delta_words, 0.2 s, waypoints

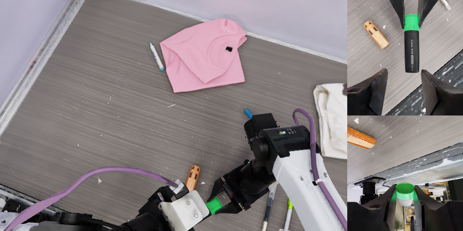R 96 637 20, -34 89 -30, 51 -9 -85, 25. L 5 576 -11, 68 66 32, 51 -11 -85, 49. Camera 740, 0 94 34, 100 1 0

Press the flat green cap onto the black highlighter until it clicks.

R right 19 down 2 away 10 tipaway 4 ccw 7 close 25 L left 10 down 3 away 48 tipnear 1 ccw 9 tipleft 2 open 1
